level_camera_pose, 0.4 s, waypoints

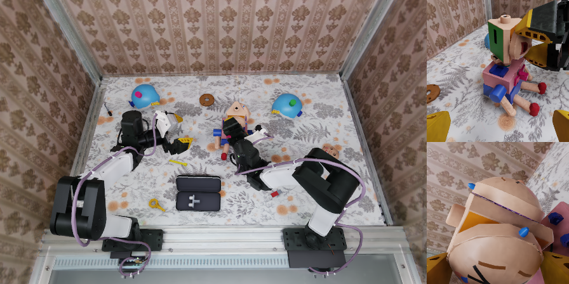R 59 797 519, -13 13 98, 48 87 -5, 70. L -119 772 485, 86 27 43, 44 1 -90, 82. Camera 958, -2 87 49, 100 3 0
R515699380487513598548587495070 L470693371586527543544501410082

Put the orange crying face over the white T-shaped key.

R515699380487513598548587495029
